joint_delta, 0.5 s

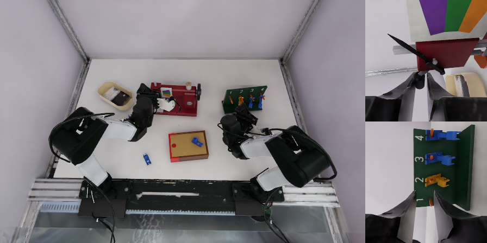R joints 32 85 17 40 67 105, 329 -268 120, 78 -60 -16, -24 -5 -97, 24. L joints -35 98 35 54 -31 84, 408 166 166, 99 -6 -14, -14 -1 -99, 14. Camera -147 -22 874, 48 2 -88, 2 -100 -1

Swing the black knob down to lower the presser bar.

R500500500500500500499 L483522458536485494499
